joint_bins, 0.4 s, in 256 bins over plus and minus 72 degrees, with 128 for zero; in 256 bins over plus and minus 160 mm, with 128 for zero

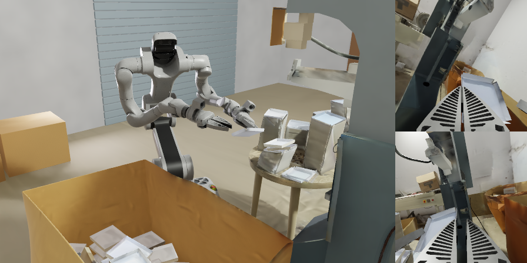R joints -69 5 -44 -135 -5 -38 -8, 482 188 295, 85 52 -9, 49 -85 -20, 19. L joints 100 11 -25 -144 -56 13 -1, 468 342 259, 100 -3 -6, 1 -87 50, 1. Base. Camera 1901 -395 832, -90 28 -34, 29 96 0

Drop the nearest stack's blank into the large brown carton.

128 128 128 128 128 128 128 42 122 128 134 130 134 126 130 0 128 128 128
